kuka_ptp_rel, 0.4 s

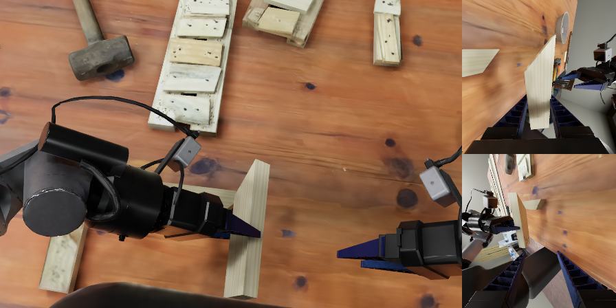R joints -26 -91 42 -111 -138 55 -93, 248 -190 175, -2 76 -64, -1 -64 -76, 68. L joints -28 48 -40 -118 83 50 44, 266 -36 143, 4 -82 -57, 2 -57 82, 45. Camera 141 -32 863, 32 4 -95, 13 -99 0

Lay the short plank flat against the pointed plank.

R: PTP_REL {A1 -7.99, A2 -4.64, A3 2.59, A4 -7.22, A5 13.10, A6 -0.44, A7 17.00}
R: GRIP(68.5)
L: PTP_REL {A1 -9.88, A2 -3.50, A3 -4.46, A4 -3.92, A5 -14.17, A6 15.28, A7 -19.66}
L: GRIP(0.0)
